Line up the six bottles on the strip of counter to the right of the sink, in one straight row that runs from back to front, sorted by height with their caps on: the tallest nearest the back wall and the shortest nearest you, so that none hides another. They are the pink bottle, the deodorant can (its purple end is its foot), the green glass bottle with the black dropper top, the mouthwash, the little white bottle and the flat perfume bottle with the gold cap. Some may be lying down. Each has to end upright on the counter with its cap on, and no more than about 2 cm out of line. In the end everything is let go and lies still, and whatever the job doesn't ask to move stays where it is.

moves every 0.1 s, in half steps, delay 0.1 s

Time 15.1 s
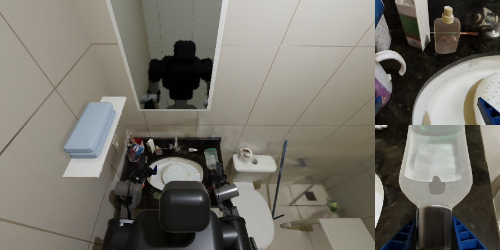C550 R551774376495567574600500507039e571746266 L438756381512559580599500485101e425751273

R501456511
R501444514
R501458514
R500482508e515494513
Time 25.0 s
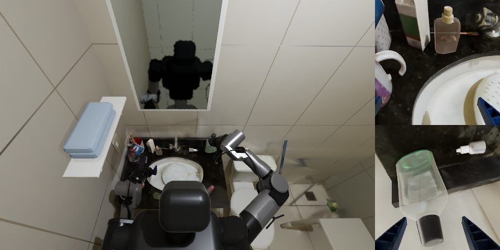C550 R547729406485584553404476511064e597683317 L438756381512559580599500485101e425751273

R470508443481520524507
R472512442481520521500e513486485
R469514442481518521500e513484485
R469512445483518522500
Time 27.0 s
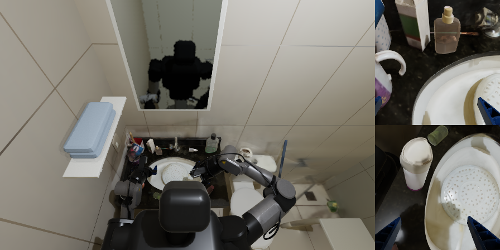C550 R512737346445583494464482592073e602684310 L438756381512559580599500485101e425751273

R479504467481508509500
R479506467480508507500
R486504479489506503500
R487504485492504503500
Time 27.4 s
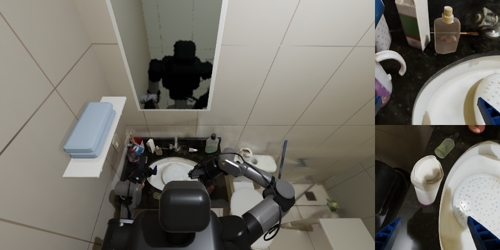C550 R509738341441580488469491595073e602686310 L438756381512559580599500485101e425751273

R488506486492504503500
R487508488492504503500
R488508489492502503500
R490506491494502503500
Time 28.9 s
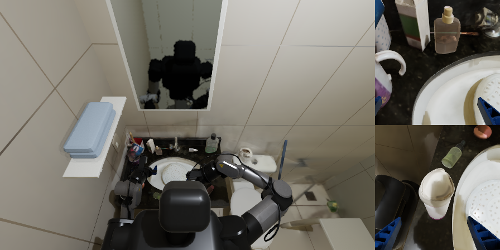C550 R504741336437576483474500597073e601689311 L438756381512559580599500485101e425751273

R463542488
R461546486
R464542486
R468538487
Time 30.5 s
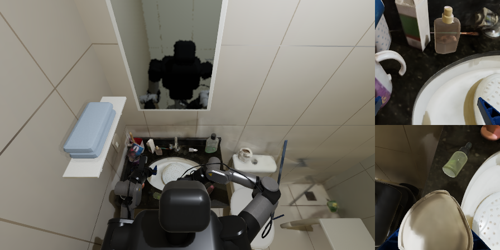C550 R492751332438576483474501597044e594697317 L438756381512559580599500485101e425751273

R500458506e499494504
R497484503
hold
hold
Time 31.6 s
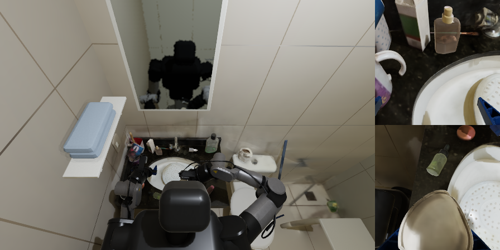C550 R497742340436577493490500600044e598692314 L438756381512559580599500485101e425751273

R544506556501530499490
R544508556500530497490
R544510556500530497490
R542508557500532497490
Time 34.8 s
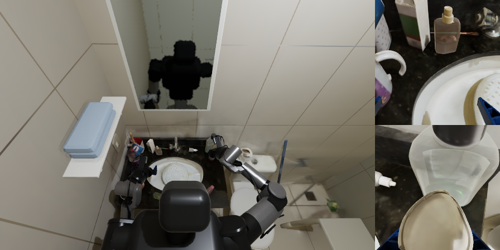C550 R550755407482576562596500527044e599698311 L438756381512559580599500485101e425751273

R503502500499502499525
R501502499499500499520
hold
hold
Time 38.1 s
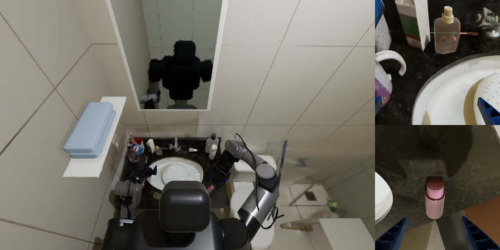C550 R547760350465585461576501435060e590677323 L438756381512559580599500485101e425751273

R495512490497506500500e499488501
R495510490499506501500e497484500
R501508493497506500500
R498508493497506500500
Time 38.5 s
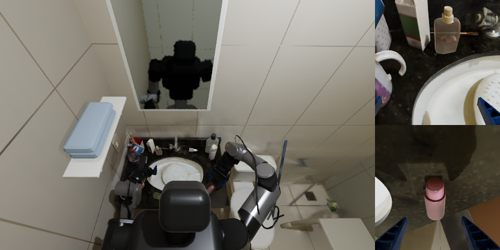C550 R545762349462584461572500431060e590676322 L438756381512559580599500485101e425751273

R497506494
R500504494
R501502499
hold
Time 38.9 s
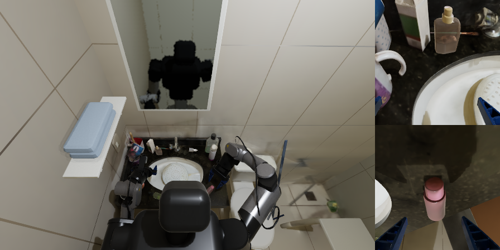C550 R545763348461583461571500430060e591677322 L438756381512559580599500485101e425751273

hold
R494516492499498501500
R486530482
R479540476
R479542476
R480538477
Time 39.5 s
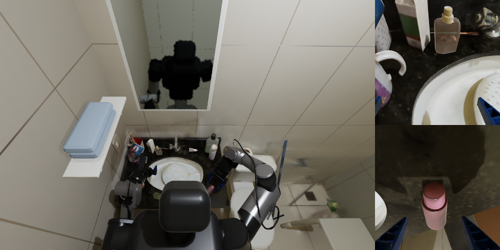C550 R541770345461583461572500430060e590679323 L438756381512559580599500485101e425751273

R483534480
R488528484499498501488
R491524486499498501488
R494514492499500499460
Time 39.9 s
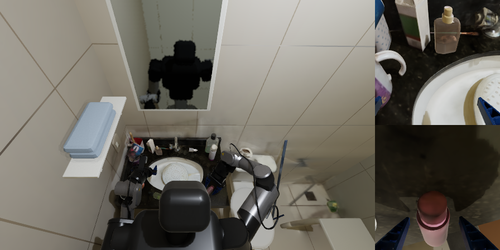C550 R539776342461583460572501431052e590682323 L438756381512559580599500485101e425751273

R498504496499500499460
R499500499500498500465
R500500500500498500469
R500500500500500500469
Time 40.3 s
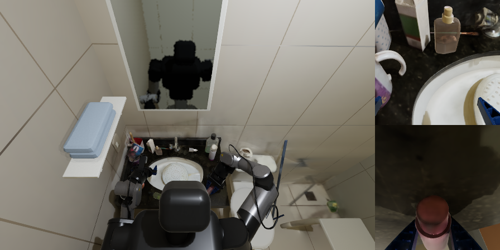C550 R539777341461583459572500431032e590682323 L438756381512559580599500485101e425751273

R500500500500500500469
R500482500
R500464500
R500446503
R497434503
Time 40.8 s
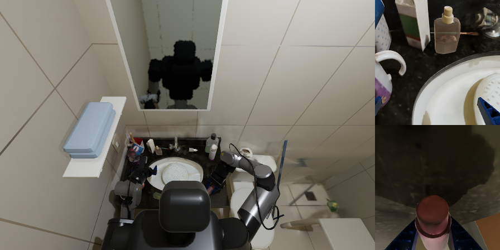C550 R539771341461583459572499431032e591679322 L438756381512559580599500485101e425751273

R497458503
R499486504
hold
hold
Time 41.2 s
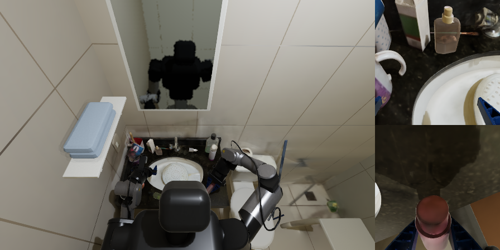C550 R539766341461583459572500431032e592676321 L438756381512559580599500485101e425751273

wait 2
R503492503506490511490
R507484507512480522490
R515492513515480525490
R515502516518480525490
R515508513520480523490
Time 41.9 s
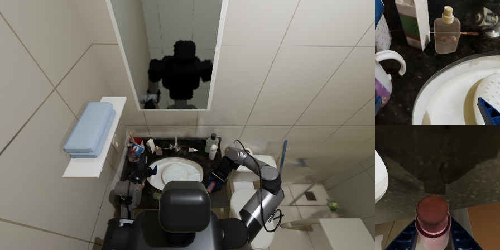C550 R540764344453580462581521445032e594678319 L438756381512559580599500485101e425751273

R513510512518480522490
R512510511519480520490
R509510511522480517490
R508508510525480517490
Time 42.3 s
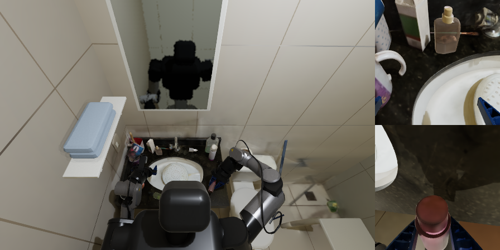C550 R542765346448578465584539461032e596680317 L438756381512559580599500485101e425751273

R506508508525480517490
R504508504523480516490
R503506503523480516490
R503504503525478514490
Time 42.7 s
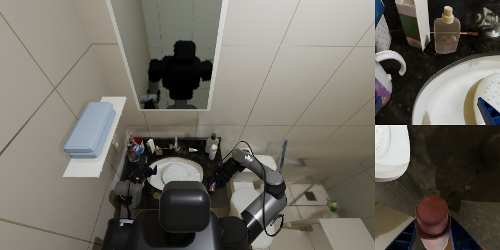C550 R544767347444577471582554484032e599682315 L438756381512559580599500485101e425751273

R502504504525478514490
R500502503526480516490
R501502501526480516490
R503502500526480513490
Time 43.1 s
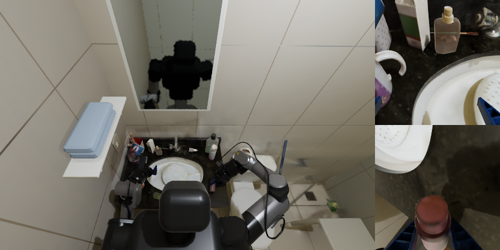C550 R544767348439576476576564509032e601683312 L438756381512559580599500485101e425751273

R500500500526480513490
R500500500526480513490
R501500501527480511490
R503498500527480511490
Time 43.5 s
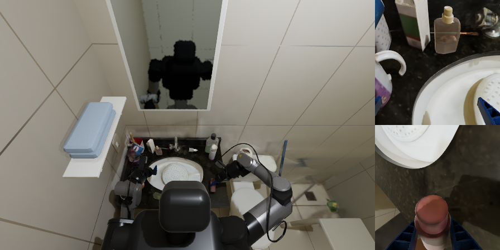C550 R544768348435574481565566538032e604683308 L438756381512559580599500485101e425751273

R503498500528482514490
R503498500528482514490
R504498498527482511490
R504496501529482510490
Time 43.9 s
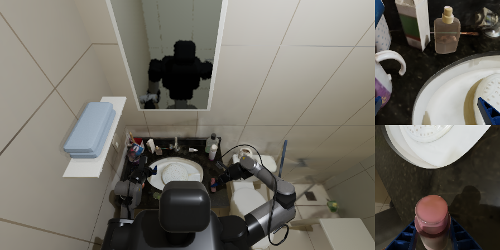C550 R544767348431571486552562558032e606683304 L438756381512559580599500485101e425751273

R504496501527482511490
R506494500527482511490
R508496500529482510490
R507496501530482511490
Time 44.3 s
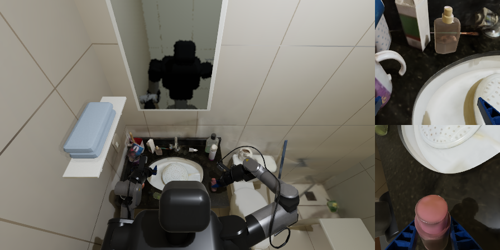C550 R545766348427568491537551577032e608684301 L438756381512559580599500485101e425751273

R507494501530482511490
R510496501529484510490
R510498501529484510490
R510502501530484508490
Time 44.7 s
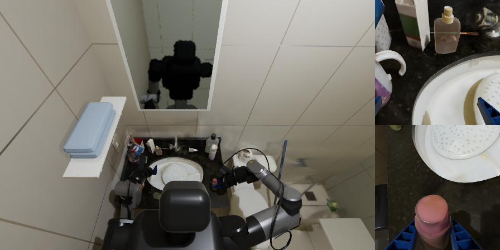C550 R546764349422563495521534592032e610685298 L438756381512559580599500485101e425751273

R511504499530484508490
R511510499530484508490e503526484
R508516500529482507490e502532489
R504520498519488506490
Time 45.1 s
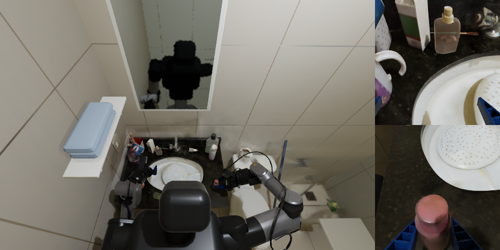C550 R548766349419558499505509600032e610688295 L438756381512559580599500485101e425751273

R501520499510494504490
R501516499506496503490
R500512500506498503490
R501512501506498503490
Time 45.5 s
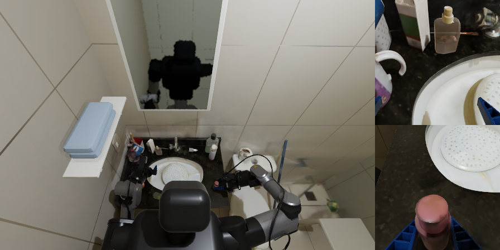C550 R548769349418557499501503600032e610692295 L438756381512559580599500485101e425751273

R501514501504498501490
R500510500
R499504499501498501524
R501500499501498501524
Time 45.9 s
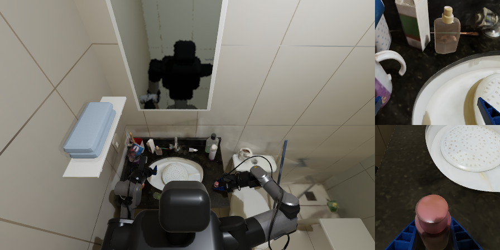C550 R548770349417556499499500600033e610693295 L438756381512559580599500485101e425751273

R501500499500500500520
hold
hold
hold
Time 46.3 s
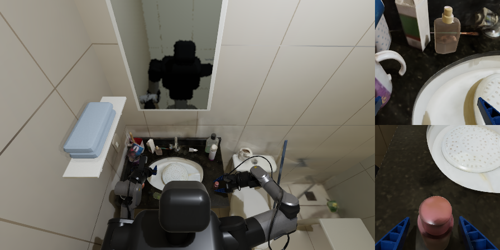C550 R548770349417556499499500600055e610693295 L438756381512559580599500485101e425751273

hold
R516488501 L508502521497502500460
R530478500 L516504542493504502460
R540468501 L521502551493504502473e465482565
R540462501 L522502553493504502492e455476564
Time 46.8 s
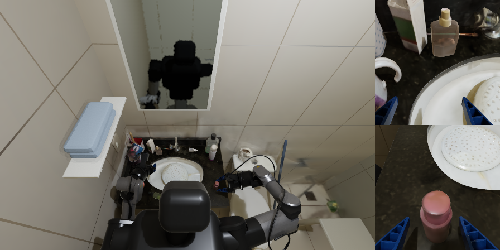C550 R552767349417556499499500600055e610691294 L440757386513561578599499484065e425750279

R534460504500504494500 L519502547494506503500
R524462503501506490500 L518500540
R516466503502506491500 L513502531496502502500e471478538
R510480501 L509500519e457476526
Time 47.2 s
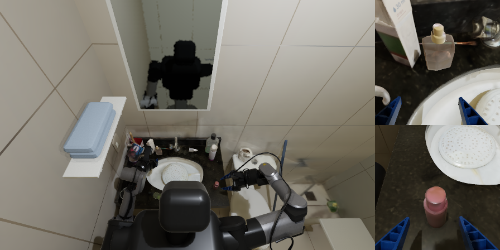C550 R559759349420560502503500600055e612684291 L444758395515565575598499482061e419745290

R506484500500504494500 L505500518
R503484500500504494500 L508502515499502501500
R501484501500502494500 L508500515497502500500e477482522
R501488501500502494500 L506500514e473478521
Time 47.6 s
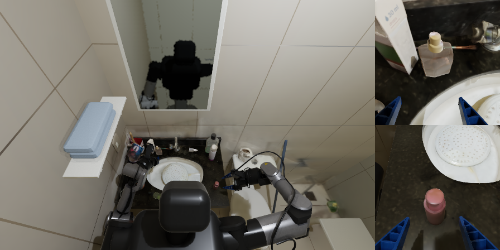C550 R560757349422562504505501600055e613680289 L445758398515566574598500481061e415743294

R501488501501502496500 L502500513
R500500500500500500500 L500500500500500500500
R500500500 L500500500
L497504500
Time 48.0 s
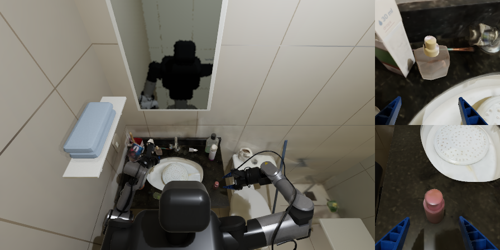C550 R560756349423564505506501600055e613678288 L446758399515566574598499481061e415742296

hold
hold
hold
L502504513e505498510
L506512538499498501500e518494527
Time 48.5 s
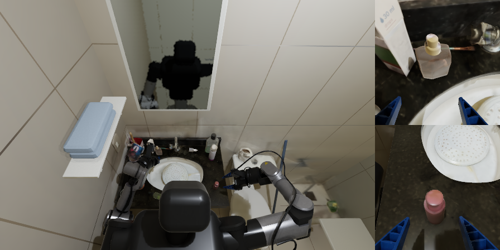C550 R560755349423563504506501600055e613678288 L446759400515566574598499481061e416742297

L512520565e532488545
L521524575499498501500e539484552
L522524566e539484546
L518514543e528488531
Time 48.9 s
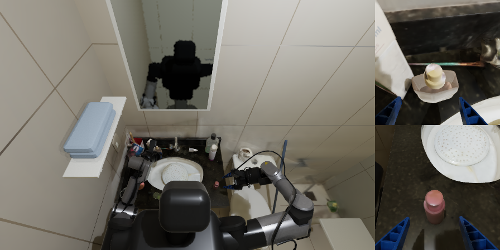C550 R560755349423563504506501600055e613678288 L448763411513567573598500483061e420740303

L508506518e512494514
L502500504
hold
hold
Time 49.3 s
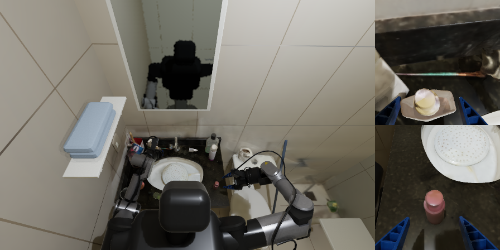C550 R560755349423563504506501600055e613678288 L450765415513567573598500483061e423739306

hold
L501498501500498500460
L501498501500498500460
L500500500500500500460
L500500500500500500460
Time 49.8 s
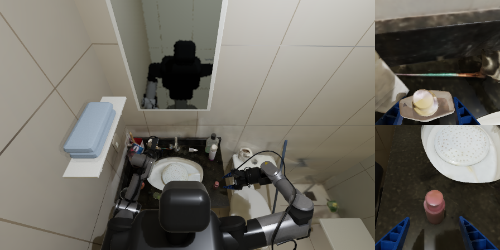C550 R560755349423563504506501600055e613678288 L450765415513567573599500483049e424739307

L500500500500500500460
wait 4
L505498494e500502497
L519490479501504499490e498508487
L538482459503510497490e497514476
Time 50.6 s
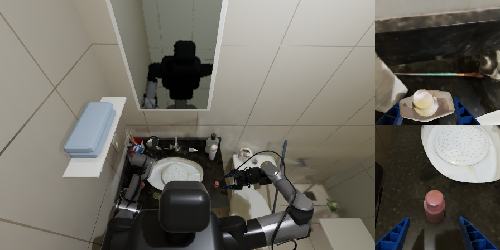C550 R560755349423563504506501600055e613678288 L451764414513567573598500482049e423740305

L554476438504514496490e497520465
L566470422505516494490e498524458
L569468412504516493490e498522455
L565468411502516491490e498520455
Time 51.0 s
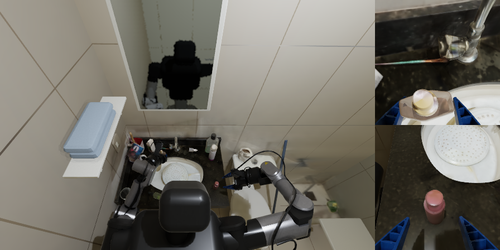C550 R560755349423563504506501600055e613678288 L463758399524564574596497472049e423743298

L555468415504514493490e499518459
L542474430503512494490e500514465
L525484455501508496490e500508479
L510494483e500504492
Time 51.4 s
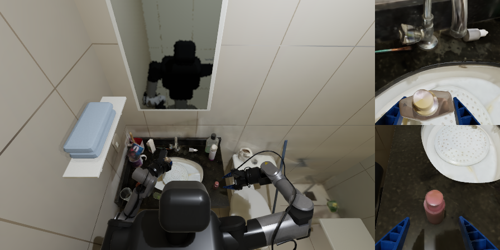C550 R560755349423563504506501600055e613678288 L472752385532561572593494464049e422746292

L504500496
hold
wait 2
L513496501501502499490e502498504
L547490502503512497490e504494520
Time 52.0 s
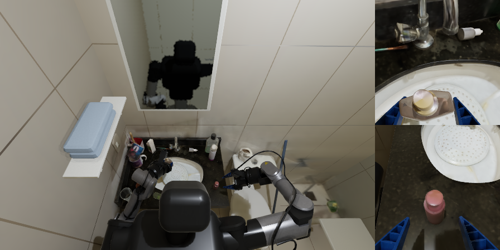C550 R560755349423563504506501600055e613678288 L473752384533561572593493463049e423746292

L592482505504526496490e506486541
L630476502504536496490e509476562
L655474493504544496490e511466575
L667476479504548496490e515454581
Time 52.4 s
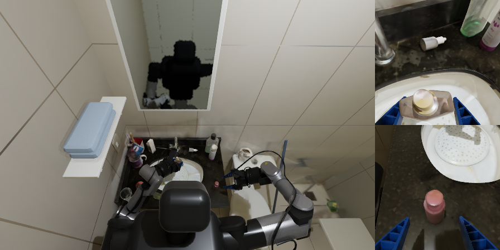C550 R560755349423563504506501600055e613678288 L494749384549558565583491445049e424742300

L666482469503548500490e518444587
L654492461502546504490e523432588
L634502462499542507490e525422585
L606512469499536510490e526414578
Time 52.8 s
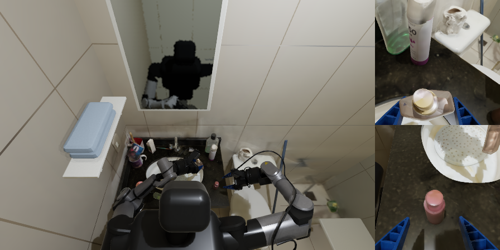C550 R560755349423563504506501600055e613678288 L528746377569557544560490420049e428731317

L577516486499528513490e527408571
L551518506501518514490e528406561
L531510528505508515490e528408550
L513502545506502514490e527412538
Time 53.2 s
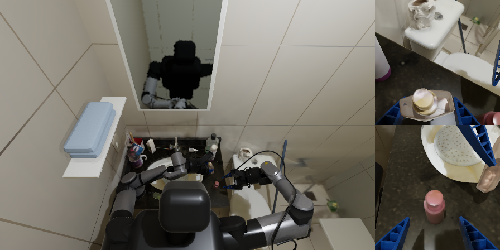C550 R560755349423563504506501600055e613678288 L544751375570564530545493411049e434711331

L504490555506498511490e523420529
L494486557506496508490e518434519
L495482547507496504490e512450514
L495486533506496503490e507470507
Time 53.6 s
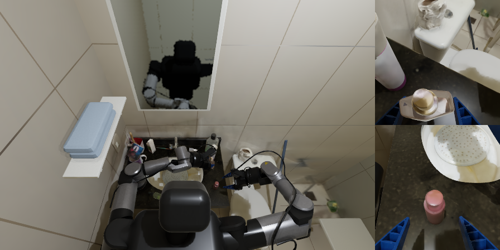C550 R560755349423563504506501600055e613678288 L545749384566567534546498411049e438699336

L497492516e503486503
L497496506
L499498504
L499496504
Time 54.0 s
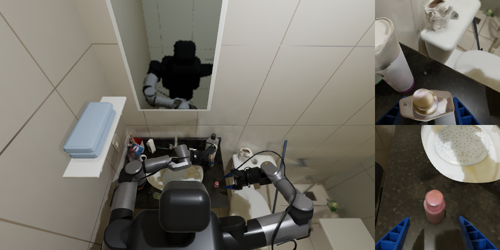C550 R560755349423563504506501600055e613678288 L544748386566567535547499412049e439696337

L499496504
L499496504
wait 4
L514514502
L527530503
L531548499
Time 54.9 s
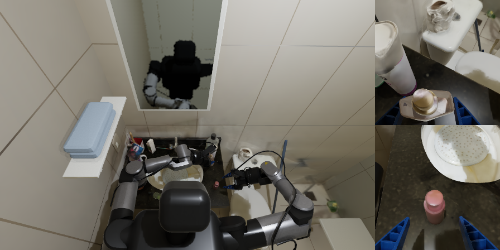C550 R560755349423563504506501600055e613678288 L546749387566567535548500412049e441697336

L524558500
L514560499
L511556497
L506546497
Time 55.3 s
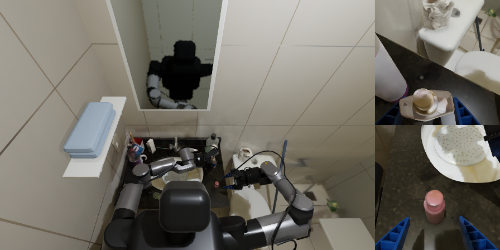C550 R560755349423563504506501600055e613678288 L550760388566566535548500412049e447702335

L503538494
L500520497500500500522
L501506496500500500522
L488486489500502500518e481480509
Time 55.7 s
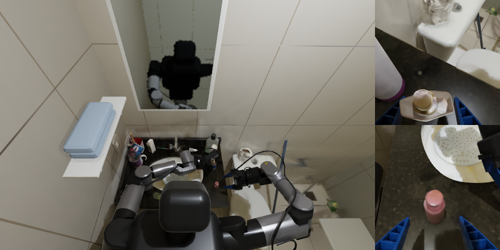C550 R560755349423563504506501600055e613678288 L551764388566566536548500412059e447704334

L474472481e461472513
L462456482
L461448478
L477466487
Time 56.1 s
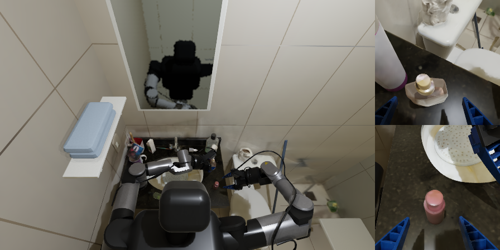C550 R560755349423563504506501600055e613678288 L545757384566566535547499412069e441699336

L493492496
L498504496
L499504499
L499504499
L499504499
L499504499
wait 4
L500486503500496500500e500496500
L498444514498492496500e494484503
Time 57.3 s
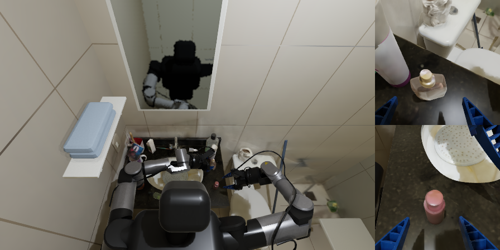C550 R560755349423563504506501600055e613678288 L543754384566567535548500412069e437697336

L496382529501486490500e487468505
L485328540502478486500e480452507
L475288537505476480500e475442507
L459260527506474476500e470436503
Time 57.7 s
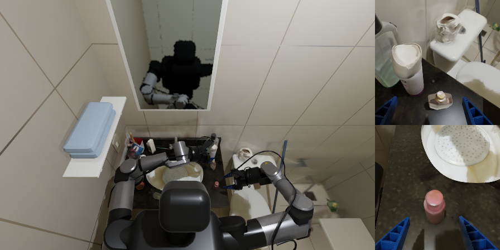C550 R560755349423563504506501600055e613678288 L540724390565561544560494420069e434689337

L444252514507474474500e469432499
L433258496510476474500e470434494
L425280481510478477500e471440493
L427312474509480478500e476448491
